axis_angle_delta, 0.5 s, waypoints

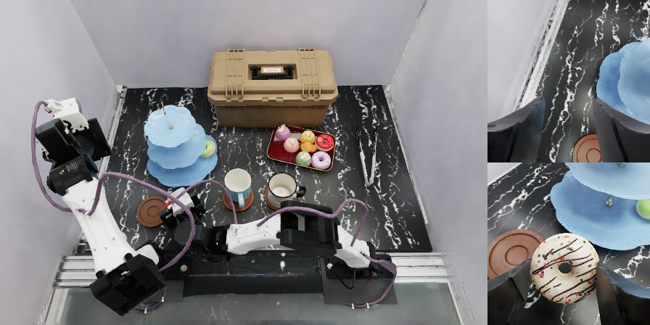R 173 238 115, 85 51 -13, 52 -85 4, 61. L 277 443 286, 84 27 -48, 31 -95 1, 49. Camera -184 20 947, 51 2 -86, -1 -100 -3

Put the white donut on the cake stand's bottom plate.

right position: 7.1 3.6 -2.3; rotation: 0.19 -0.22 -0.96 16.1; gripper: 5.4
left position: 0.0 0.0 0.0; rotation: -0.25 -0.92 -0.29 0.1; gripper: 5.0
